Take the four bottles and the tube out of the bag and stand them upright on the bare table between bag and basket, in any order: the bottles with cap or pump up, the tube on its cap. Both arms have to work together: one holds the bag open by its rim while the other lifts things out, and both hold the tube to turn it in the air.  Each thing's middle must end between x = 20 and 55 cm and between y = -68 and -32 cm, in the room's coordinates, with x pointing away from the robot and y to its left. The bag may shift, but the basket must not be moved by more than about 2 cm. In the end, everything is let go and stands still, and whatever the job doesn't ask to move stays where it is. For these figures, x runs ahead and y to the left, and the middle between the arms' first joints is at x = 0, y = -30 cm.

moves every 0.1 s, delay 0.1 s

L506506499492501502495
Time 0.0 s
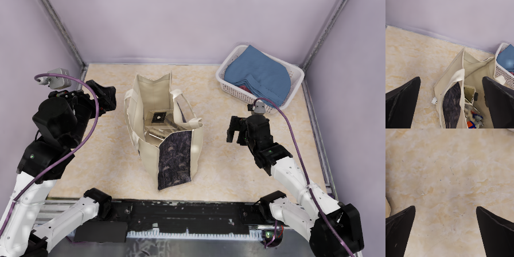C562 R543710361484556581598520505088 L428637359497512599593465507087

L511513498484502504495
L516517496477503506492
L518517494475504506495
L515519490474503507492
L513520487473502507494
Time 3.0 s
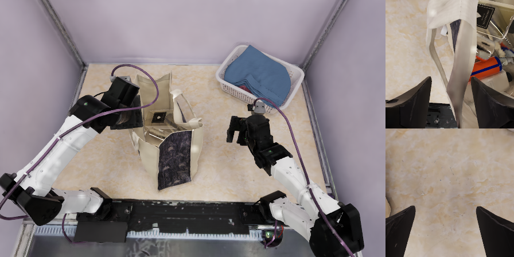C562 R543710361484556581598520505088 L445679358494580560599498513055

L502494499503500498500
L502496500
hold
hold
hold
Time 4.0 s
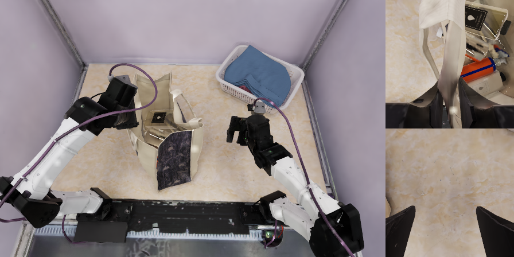C562 R543710361484556581598520505088 L446677358498578562599493512016

L496502500499500502486
L496502500499500503487
L496502500499500503488
L497502499499500502488
L487503500500501499490
L478503499501501496490
L470504499501502493490
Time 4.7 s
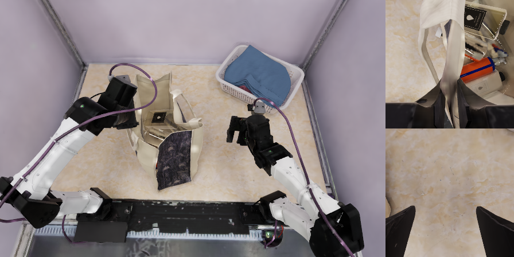C562 R543710361484556581598520505088 L444677357500578562599491511013

L467504501502503492490
R494487504500495498487 L474502505504504492490
R487474508499489497487 L480498509506505492490
R482462512499485495490 L484495510508505493490
R479450515501482495486 L483493510508505493490
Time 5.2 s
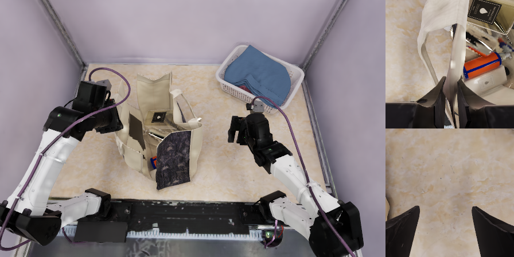C562 R541708361482558579598518508075 L433680355508580560598482512013

R478449513501480494487 L480492509509504494490
R481456508500480494491 L479491509509504494490
R481458505499479494486 L477490508510503495490
R481457503499478494487 L476489508511503495490
R482459501499479494490 L476488508511502497490
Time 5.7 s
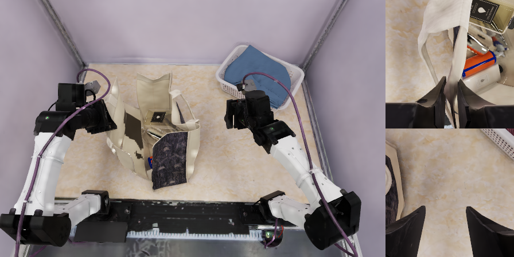C562 R534690368469558575595513529054 L427682356520578559595470509013

R482457500500478494486 L474487507511502497490
R482457498501478494486 L472487508512502498490
R484462497501479495490 L473487508512502498490
R484461495501479496486 L473487510512502498490
R486464493501479496487 L475487512512503498490
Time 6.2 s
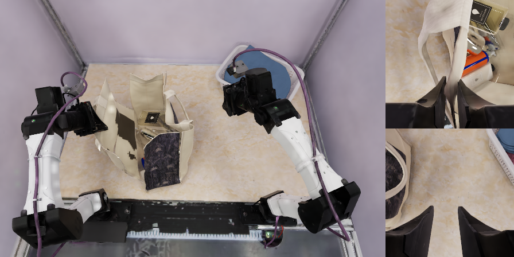C562 R527673371455559566585507552033 L418682355528575561591459509013

R486465493501480496490 L477487513512503498490
R490474493501484497500 L481486512512503500490
R492479492501486498487 L483485512512502501490
R493483491501487498487 L483484512512502502490
R493481493502488499490 L483484512512501502490
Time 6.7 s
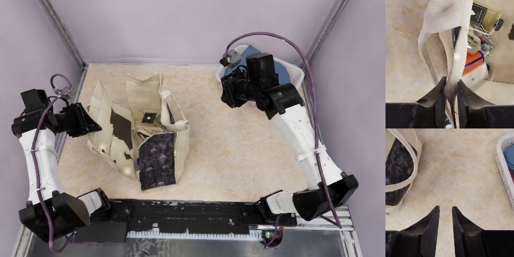C562 R523664370446561558575504566011 L413683355535571561588452506013

R493480495502489500500 L483484512512501503490
R494481495502491500500 L484483512512501504490
R494483495502492500500 L484483513512501504490
R495484496502492500500 L483483513511501505490
R495484496502492500500 L483483513511501505490
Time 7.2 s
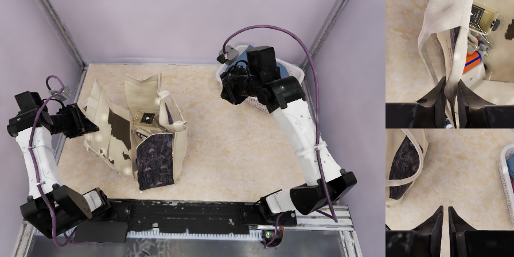C562 R522660369442561554569502572009 L411683354538569561585448505013

R495485496502493501500 L483482513511500505490
R496488497502495501500 L484482512511500506490
R497490496501496501500 L485482512511499507490
R498491497501497501500 L486481512511499508490
R498490498502497501500 L486481512511499508490
